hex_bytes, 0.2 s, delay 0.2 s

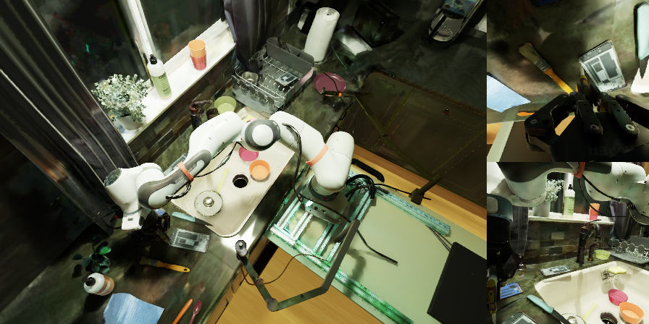R -309 1080 310, 29 91 -30, 73 0 69, 19. Camera 1182, 0 85 52, 100 0 0

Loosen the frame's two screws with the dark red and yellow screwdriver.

802800803800800800FFA
